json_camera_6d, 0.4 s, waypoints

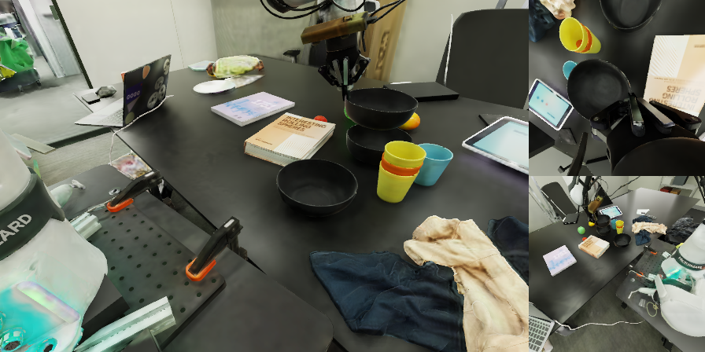R 216 -213 688, 24 86 45, -83 -6 56, 3. Camera 407, -3 -81 -59
{"arm": {"position": [0.216, -0.213, 0.688], "rotation": [-0.510, 0.503, -0.698, -0.827, -0.062, 0.559], "gripper": 0.003}}

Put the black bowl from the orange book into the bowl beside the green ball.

{"arm": {"position": [0.236, -0.207, 0.699], "rotation": [-0.509, 0.516, -0.689, -0.828, -0.076, 0.556], "gripper": 0.000}}
